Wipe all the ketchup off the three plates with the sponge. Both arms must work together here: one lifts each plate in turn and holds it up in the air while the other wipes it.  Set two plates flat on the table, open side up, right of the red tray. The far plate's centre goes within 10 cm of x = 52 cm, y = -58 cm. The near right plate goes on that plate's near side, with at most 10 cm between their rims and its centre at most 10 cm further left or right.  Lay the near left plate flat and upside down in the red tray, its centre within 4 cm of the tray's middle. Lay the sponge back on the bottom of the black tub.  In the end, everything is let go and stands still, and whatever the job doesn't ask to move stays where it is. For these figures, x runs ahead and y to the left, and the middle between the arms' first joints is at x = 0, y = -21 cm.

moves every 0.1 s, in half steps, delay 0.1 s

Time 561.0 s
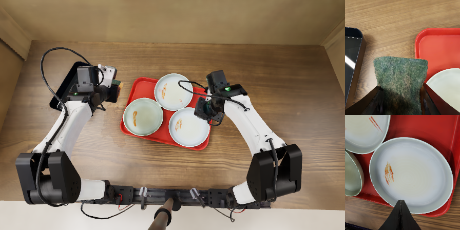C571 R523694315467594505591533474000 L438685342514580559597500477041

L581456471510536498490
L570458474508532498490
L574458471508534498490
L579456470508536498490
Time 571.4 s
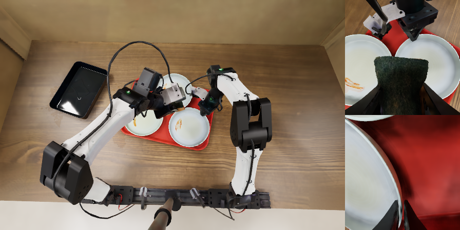C571 R530718324476594474566535566007 L500680319559578521534499406040

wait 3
R502492508504498500498
R501484514507498499498
R499460527513500500498
R496436541520500501498
R494414537517504502498 L500500500500492500490
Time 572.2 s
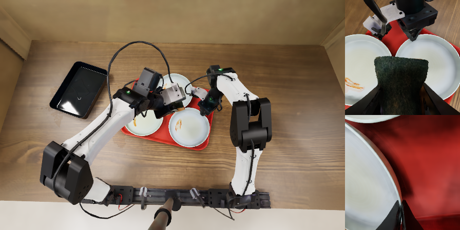C571 R529718324476594475566535566003 L500680319559578521534499406040

R492398528512510502498 L501500498500486500490
R490398510506522501498 L500502496500472500490
R484404505504530500498 L498506492498462499490
R484422505506526501498 L492518489495466502490
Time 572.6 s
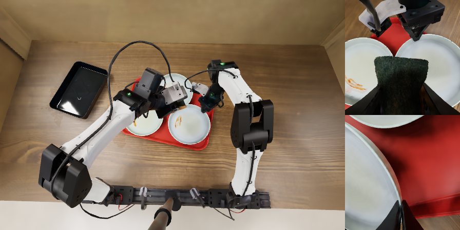C571 R529710324476593474570535562003 L501677320558577527540502408040

R478430511505532503498 L489526492492458502490
R475434514505538503498 L488528493491454504490
R476436515507534504498 L487528491491460504490
R474434518512532504498 L485524494494462503490
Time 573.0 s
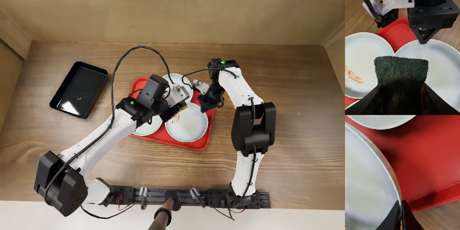C571 R528706323475593474580535549003 L502677319553577536555501416040

R476436519513530505498 L483524498496464503490
R476440519511530506498 L484524496496464503490
R477444517511526506498 L484522496496468503490
R479448518511526506498 L484522496496466503490
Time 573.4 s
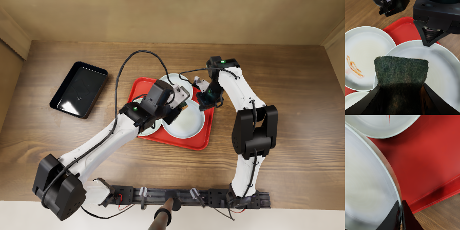C571 R526702324473593477586534537003 L503678318547577543567501425040

R478446520513526505498 L484522496496462503490
R480446516513522505498 L484522496496466503490
R484450512512514507499 L483522498498476504490
R488458510511508506499 L482522500498484504490
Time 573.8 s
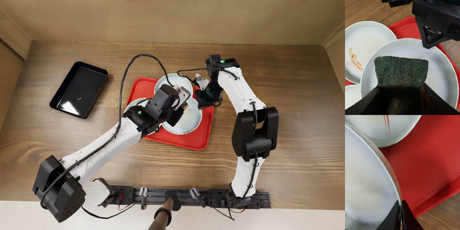C571 R524700326471594481590533528003 L503678318541577548576500435040

R489462508511504506498 L483522498498490504490
R491462509511504506498 L486520497498492504490
R491462509511502506499 L487520495498494504490
R492466507509502505499 L490516497
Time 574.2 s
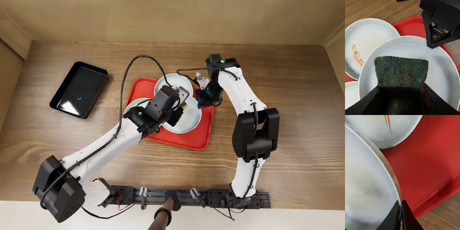C571 R524699326470594483591533526003 L502679318539578550579500439040

R494478506507500504499 L494510499
R494488506 L498504499
R497496505
R499496506
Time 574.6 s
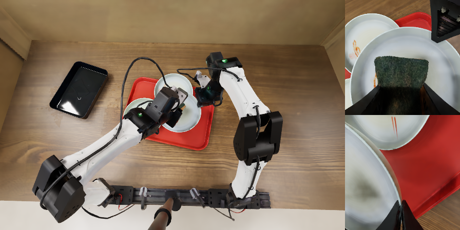C571 R523695326469594485590534527003 L501680318537578550580501440040

R500496504
R500498504
hold
hold
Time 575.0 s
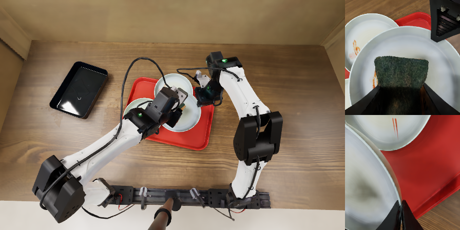C571 R523695327468594486590534527003 L501680318537578550580501440040

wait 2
L510524515
L522550527496502498490
L520562526493502501490
L516588525486502504490
L521586529489502503490
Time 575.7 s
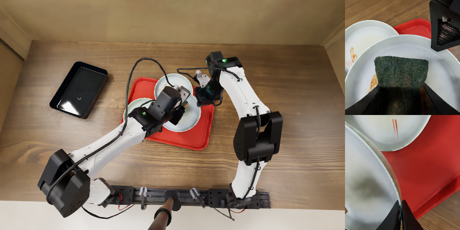C571 R523695327468594486590534527003 L504682321539576552580500440040

L515570528487502502490
L502556522485500503490
L495528527491500500490
L492514532494500499490
